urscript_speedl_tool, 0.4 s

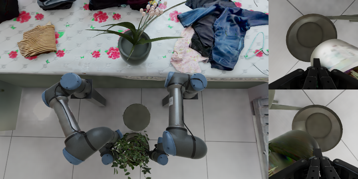R 129 1447 -252, -30 95 1, 73 23 -65, 0. L -106 1447 -249, 29 96 0, 74 -23 63, 0. Camera 1126, 1 97 24, 100 -1 0

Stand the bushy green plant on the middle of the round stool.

speedl(in_tool([0.009, -0.027, -0.049, 0.00, 0.00, 0.00]), a=5) # right
rq_move(255) # right
speedl(in_tool([0.008, 0.028, -0.048, 0.00, 0.00, 0.00]), a=5) # left
rq_move(255) # left
